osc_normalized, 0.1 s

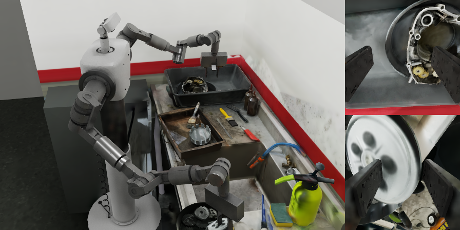R 618 -606 108, 11 -8 -99, 75 -65 14, 44. L 540 523 215, -4 21 -98, -99 -17 0, 66. Camera 502 -1558 1305, -9 82 -56, 99 11 0

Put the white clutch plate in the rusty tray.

[-0.001, 0.000, 0.006, 0.000, 0.000, 0.000, 0.38, 0.000, 0.000, 0.000, 0.000, 0.000, 0.000, -0.41]
